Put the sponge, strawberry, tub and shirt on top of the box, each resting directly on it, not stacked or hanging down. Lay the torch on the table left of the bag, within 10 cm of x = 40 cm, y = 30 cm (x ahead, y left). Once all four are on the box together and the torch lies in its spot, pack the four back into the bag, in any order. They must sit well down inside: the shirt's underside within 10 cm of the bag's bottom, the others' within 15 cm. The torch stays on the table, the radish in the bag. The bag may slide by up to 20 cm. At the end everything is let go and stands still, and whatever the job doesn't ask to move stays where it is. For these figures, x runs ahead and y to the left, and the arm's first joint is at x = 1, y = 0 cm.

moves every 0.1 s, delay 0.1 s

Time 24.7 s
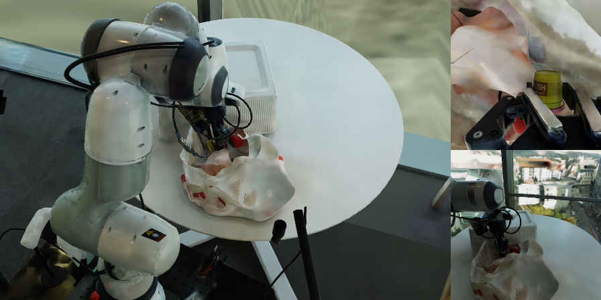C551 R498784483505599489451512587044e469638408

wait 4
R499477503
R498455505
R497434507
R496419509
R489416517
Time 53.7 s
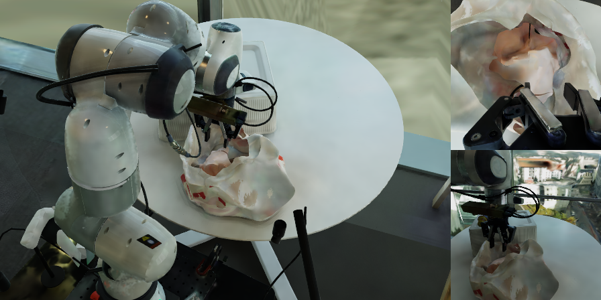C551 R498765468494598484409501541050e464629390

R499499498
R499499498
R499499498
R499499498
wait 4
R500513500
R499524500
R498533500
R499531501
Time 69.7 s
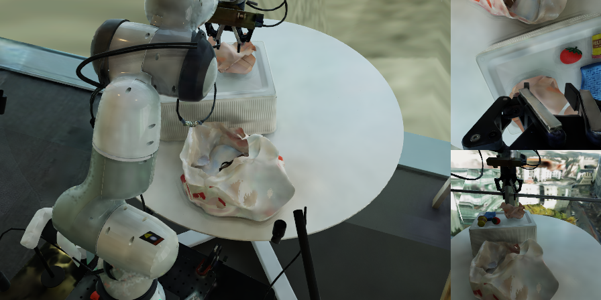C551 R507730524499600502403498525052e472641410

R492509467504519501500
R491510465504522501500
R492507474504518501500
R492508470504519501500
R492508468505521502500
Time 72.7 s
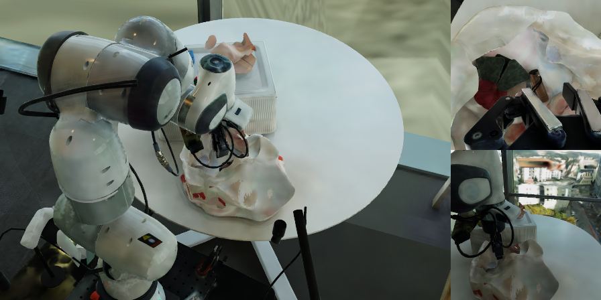C551 R499769466501599512472489595047e460626382

R503510518
R503510519
R502510519
R502508519
R502505519
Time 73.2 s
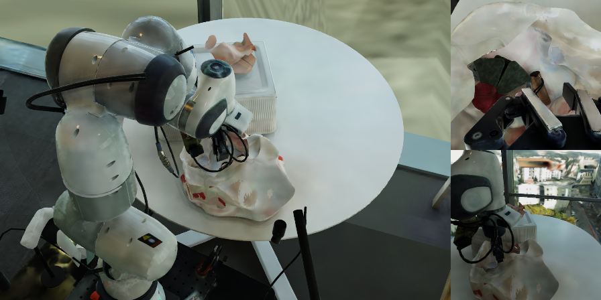C551 R499773466501599512473489596047e462627385

R502502519
R502501519
R502500519
R501500517
R501501514
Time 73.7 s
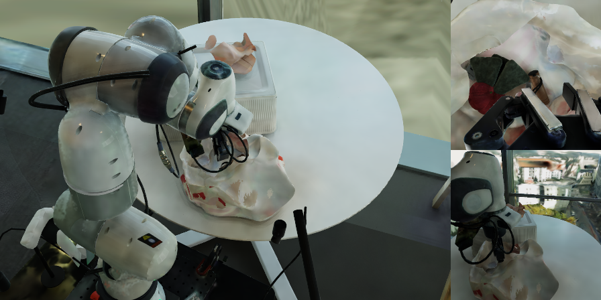C551 R499774468502599513473488595047e462628387

R501501509
R501501504
hold
hold
R500499498
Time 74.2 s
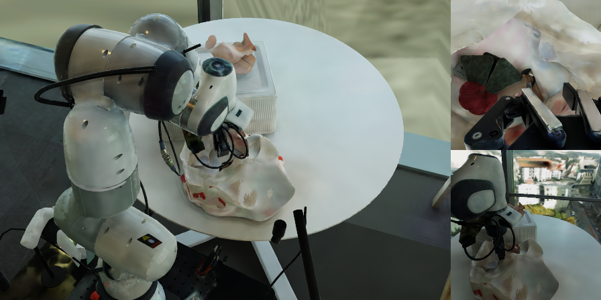C551 R500774472501599514473487596047e464629389

R499499498
R499499498
R499499498
R499499498
R500499498
R499499498
R499499498
R499499498
R500499498
R499499498
R499499498
R500498498
R500498498
R500498499
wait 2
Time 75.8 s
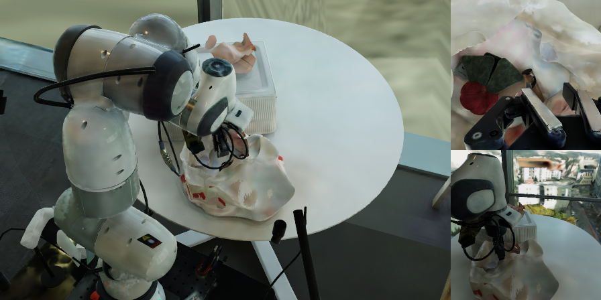C551 R500774471501599514473487596047e464628389

hold
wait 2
R501501501495493497500
R501501503490488495500
R502501504486483493500
R504501508484482492500
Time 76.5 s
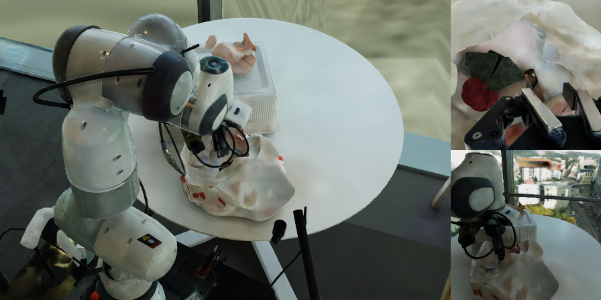C551 R499774470504599510466492594047e463628389

R506502510483481491500
R508505511483481491500
R508507512482481491500
R509508512482481491500
R509508511486487493500
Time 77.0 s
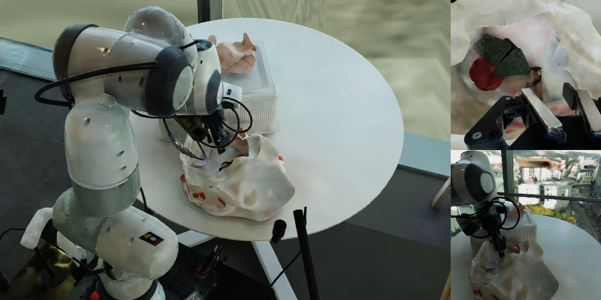C551 R499772471514599493444514582047e463629391

R509508510491493496500
R509508508495497497500
R510507506496498498500
R509506505497499498500
R508505505497499498500
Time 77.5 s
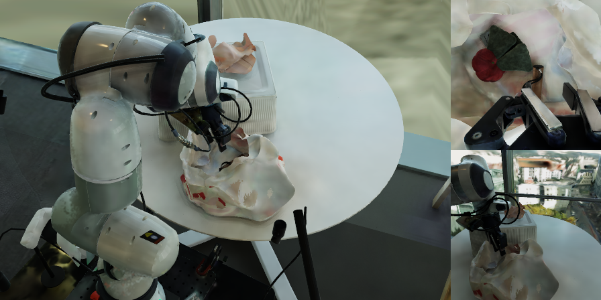C551 R499773472518597487438522575047e464631395

R506504505
R503504504
R501503502
hold
hold
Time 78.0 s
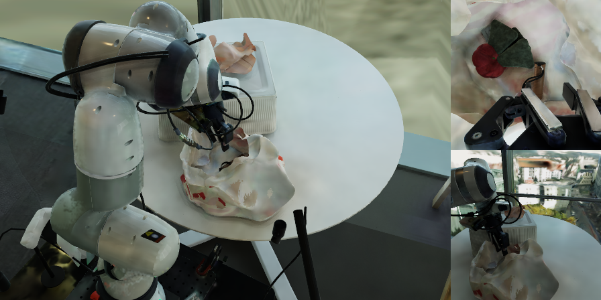C551 R501775474520597485437524574047e465632398

R500498499
R500498499
R500498499
R500498499
R500498499
R500498499
R500498499
R500498499
R500498499
R500498498
R499498498
R499499498
R499500498
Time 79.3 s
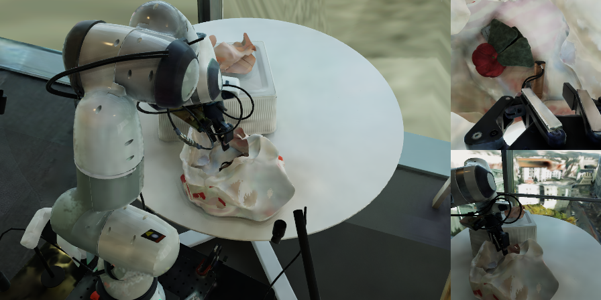C551 R501774474520597485438524574047e465632398

R499500498
R499501498
R499501498
R501512495506500499500
R504523492513499496500
R507534491517499495496
R506540488517499496500
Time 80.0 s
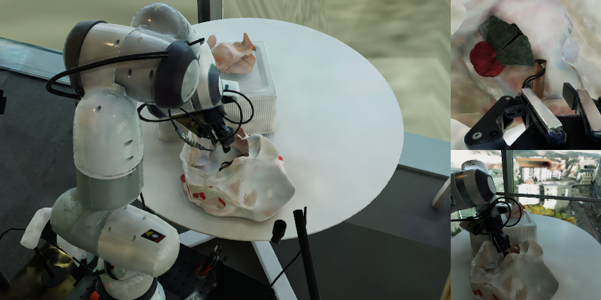C551 R503777473523597491438522575046e466632398

R504541493512500499500
R502539500507500501500
R502535506504500501500
R501526510
R503523512
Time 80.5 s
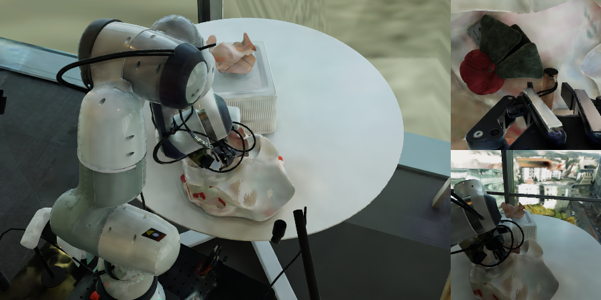C551 R505789468526596502438515577042e469635402

R504520514
R505519514
R506519513
R505519512
R505519512
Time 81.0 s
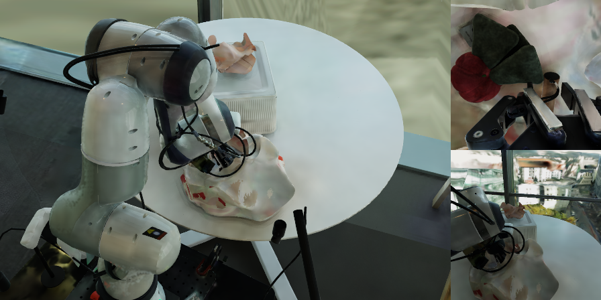C551 R505793468527596502439515577042e470638406

R505519511
R504517511
R503514511
R503512511
R502510510
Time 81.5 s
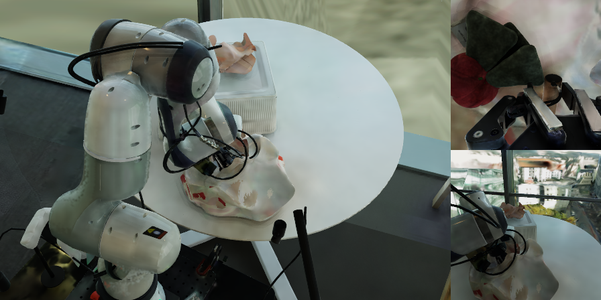C551 R506796469527596502439515578042e471640409

R502509510
R502509510501499501460
R502509509501499501460
R502508508501499501460
R501507505500500501469
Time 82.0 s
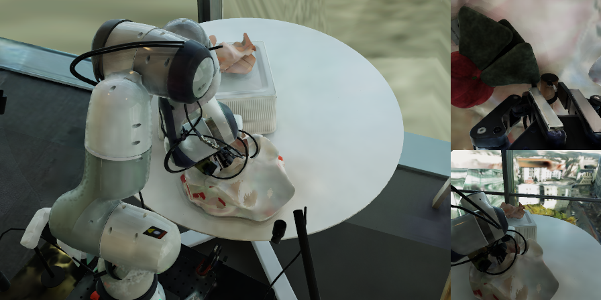C551 R507797470526596503438514577028e472640410

R501506502500500500475
R500506500500500500475
R499506499499500501475
R499505499
R498505498
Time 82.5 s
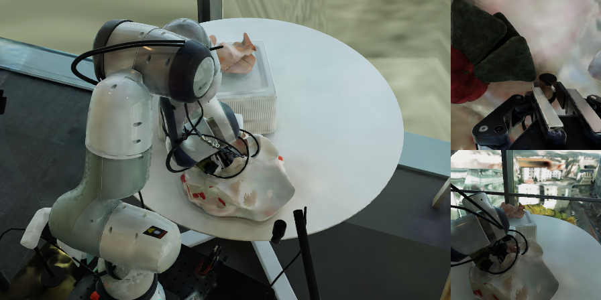C551 R507797472527596504438514577025e471641410

R498505498
R498505498
R498505498
R498505498
R498505498
R498505498
R498505498
R498505498
R498505498
R498505498
R493486497
R487467496
R476447492
R467429484
R473438479
R478430475
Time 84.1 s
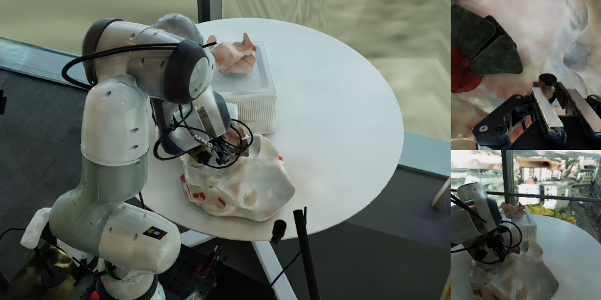C551 R502788475525597505439512578025e468636404

R484426475
R479421479
R473417482
R461434484
R453452485
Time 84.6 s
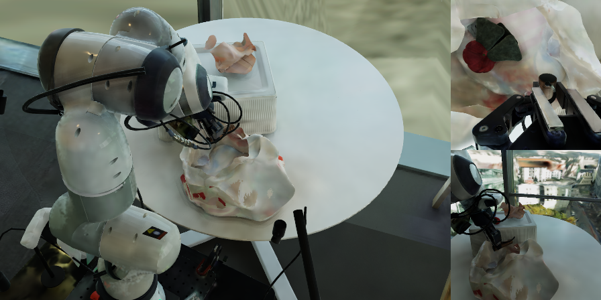C551 R495764475526596504440513579025e459627386

R448470485
R460484484
R461491486
R460494489
R454495491
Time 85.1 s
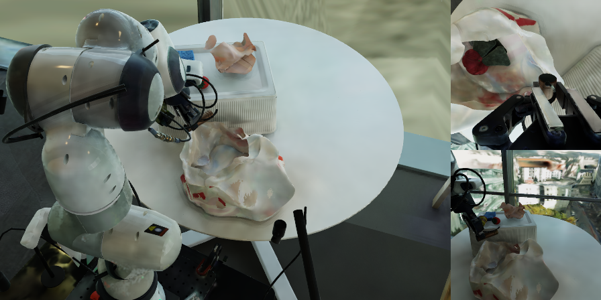C551 R480755476526596505437513577025e452625376

R461494490
R460494492
R459493494
R455493496
R463493496
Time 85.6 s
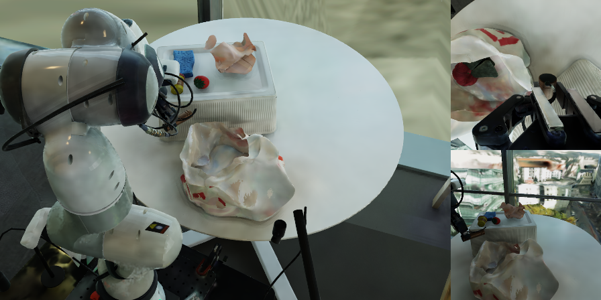C551 R465755478526597505437512577025e450625377

R462496497
R461499498
R455502499497502500490
R463502498497502500490
R465510499497501500490
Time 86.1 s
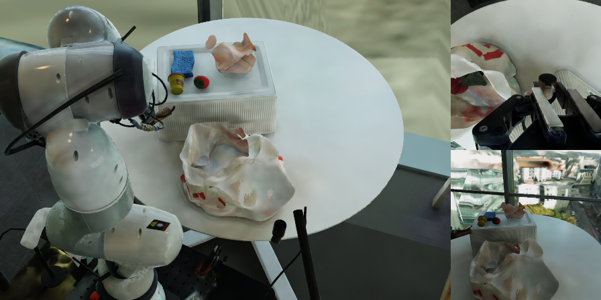C551 R450755480526596506437512577025e448625379

R468518499497501500490
R467526500497501499490
R475521500
R481528501
R488534502
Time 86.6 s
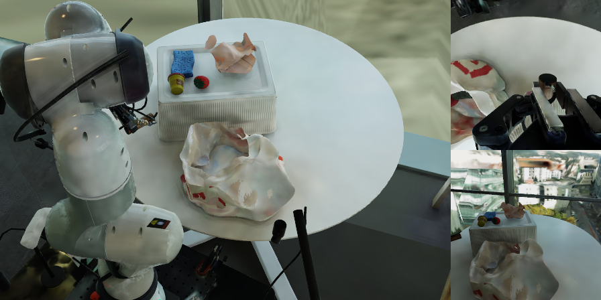C551 R438762480526596504438513577025e448627387

R490542501
R492534500
R494536500
R498537501
R500540501
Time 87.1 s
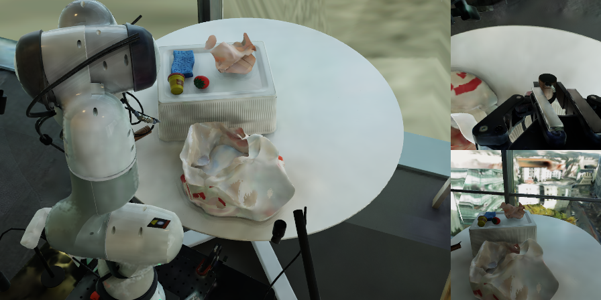C551 R435776480526596504438514577025e449631399

R500534501
R499531501
R499525502
R499521502
R500517501
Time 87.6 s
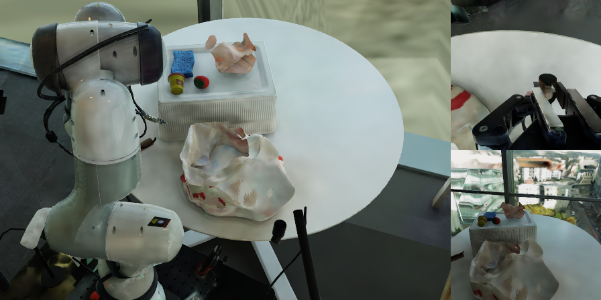C551 R435789480526597503438514577025e451637410

R500514501
R500510501
R500507501
R500506501
R500505501
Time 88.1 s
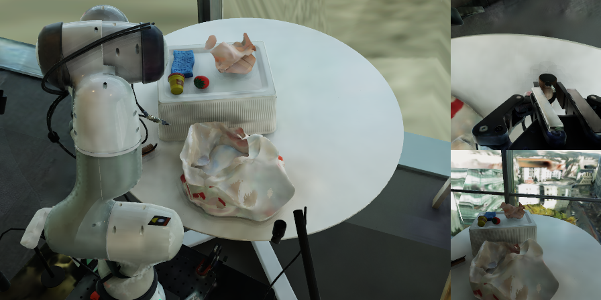C551 R435796480526597503438514577025e451641415

R500506501
R500503501
hold
hold
hold
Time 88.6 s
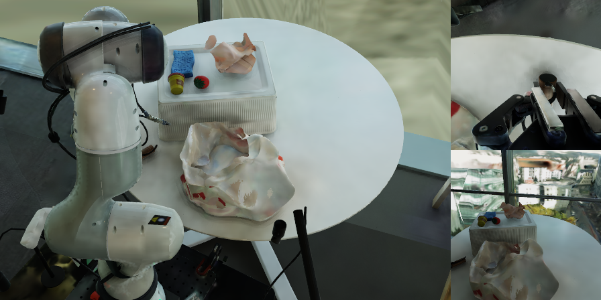C551 R435798481526596503438514577025e450642416

hold
R500499499500500500519
R500499499500500500519
R500499499500500500519
R500499499500500500512
hold
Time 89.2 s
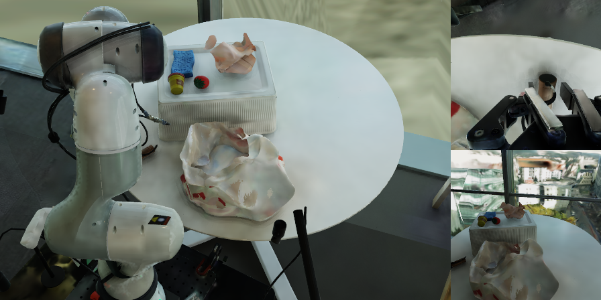C551 R435798481526596503438514577042e450642416

hold
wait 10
R494476499
R489453498
R489431497
R493416493
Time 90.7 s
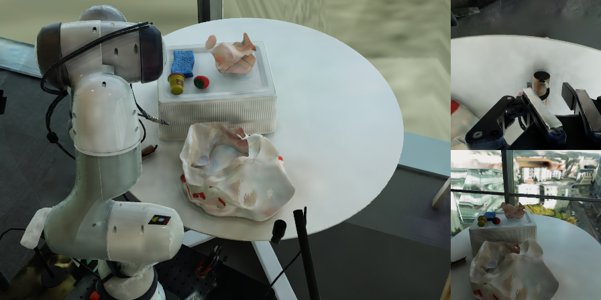C551 R433793482525597504439513578044e450640413

R501410489
R507411487
R513415489
R516418492498498499500
R521431500497494500500
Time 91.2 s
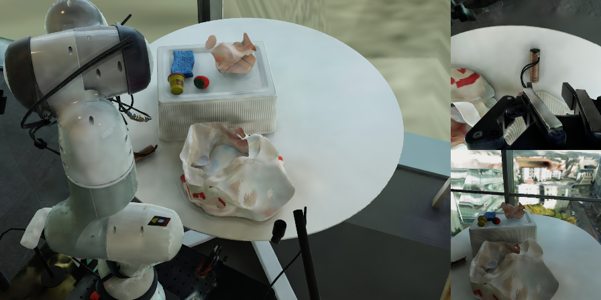C551 R431762484526596505439512579044e447628391

R524443507496490501500
R525460513496483503504
R525473517495478504500
R526484521494474504507
R526489525495472505500
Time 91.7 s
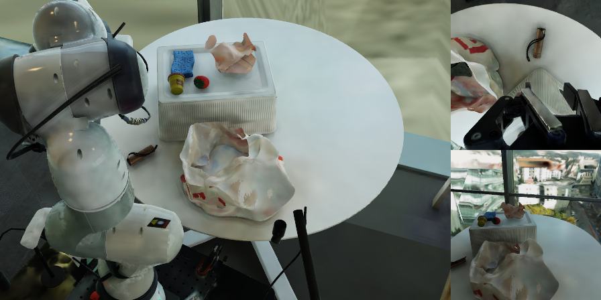C551 R439743488524597509427512568048e447625378

R527493530496471506506
R528497534496471506500
R530501537496471506506
R530504539496471506500
R530505541496471507506
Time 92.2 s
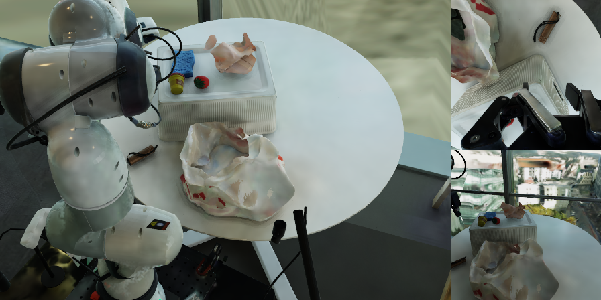C551 R451739497516598513408510539056e450625380

R530506543496470507500
R528505542497472506505
R524505539497475506500
R519506533497479505500
R511505524497485504500
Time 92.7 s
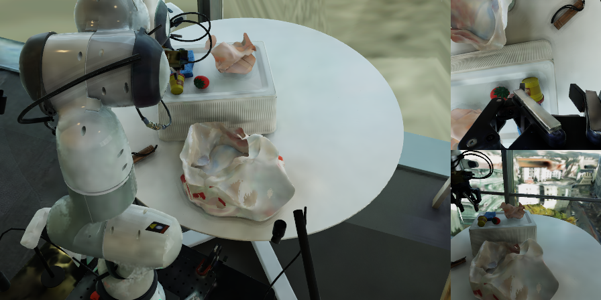C551 R463739508507599514400506508063e454628389

R509505519497487504500
R507504516497488504500
R508503514497489504500
R508503513496490504500
R507503512496491504500
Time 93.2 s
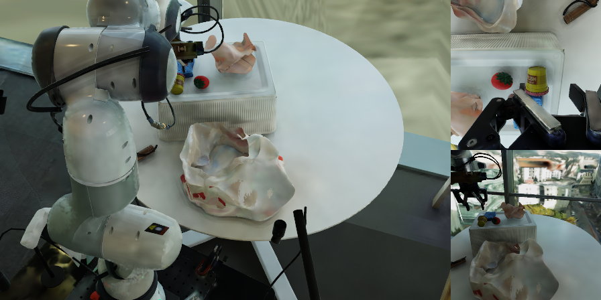C551 R467740514503599515400504494063e456630395

R506503512497491504500
R506504511497492504500
R506504510497492504500
R504504508497494504500
R502503506497495504500
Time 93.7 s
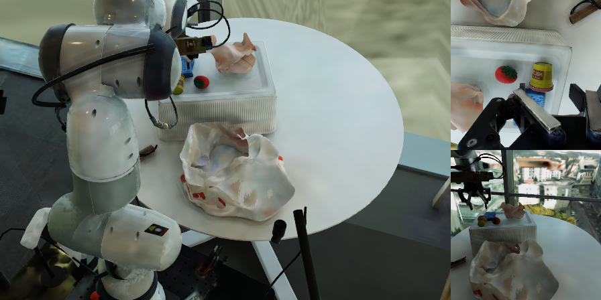C551 R470740517501599514401503486063e458631397

R500503505497497503500
R499503504497497503500
R499503503497497503500
R499503503497497503500
R499503503498498503500
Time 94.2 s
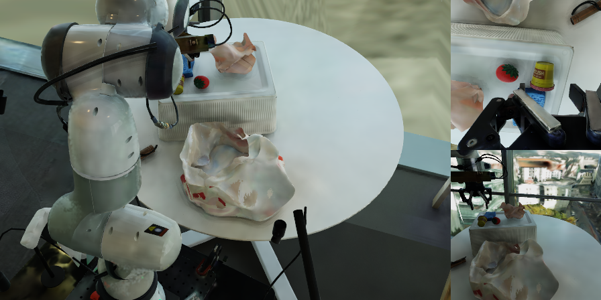C551 R470740517500599513401502484063e458631399

R499503503
R499502502
R498501501
R498499500
R499498499
